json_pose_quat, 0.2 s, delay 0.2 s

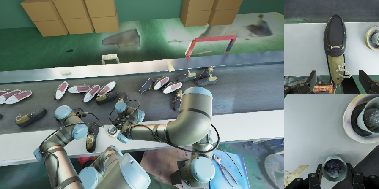R 363 124 27, 0 0 -100, 70 72 0, 54. L 276 406 140, 0 0 -100, 0 -100 0, 87. Camera -69 3 978, 63 -2 -78, -8 -100 -3
{"right": {"position": [0.363, 0.124, 0.027], "rotation": [0.002, -0.375, -0.927, -0.001], "gripper": 0.054}, "left": {"position": [0.276, 0.406, 0.140], "rotation": [0.002, 1.000, 0.001, -0.001], "gripper": 0.087}}

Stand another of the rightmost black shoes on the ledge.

{"right": {"position": [0.362, 0.123, 0.037], "rotation": [0.001, -0.375, -0.927, 0.000], "gripper": 0.088}, "left": {"rotation": [0.003, 1.000, 0.002, -0.001]}}
